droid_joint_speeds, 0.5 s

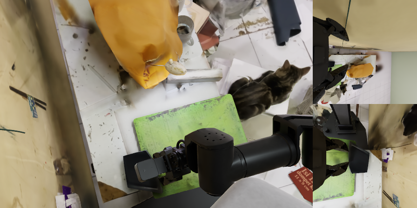R joints -27 -28 70 -128 2 85 35, 249 12 36, 5 33 -94, 99 -14 0, 41. L joints -1 161 17 -80 171 67 12, 485 228 660, 57 -9 -82, -16 -99 0, 92. Camera 212 38 1029, 23 -11 -97, -45 -89 0

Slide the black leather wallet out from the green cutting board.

[-0.09, 0.18, 0.03, 0.19, 0.00, 0.01, 0.01, 0.55, 0.00, 0.00, 0.00, 0.00, 0.00, 0.00, 0.00, 0.00]
